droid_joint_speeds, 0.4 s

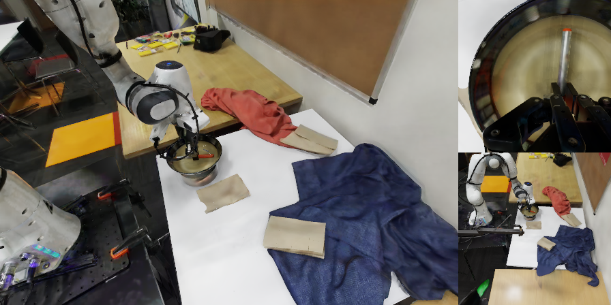R joints 11 25 -1 -142 0 168 40, 456 84 89, 0 0 -100, 51 86 0, 13. Camera 299 -502 683, 32 63 -71, 85 -52 -9

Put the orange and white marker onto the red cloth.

[0.00, -0.08, 0.00, -0.03, 0.00, -0.05, 0.00, 1.00]
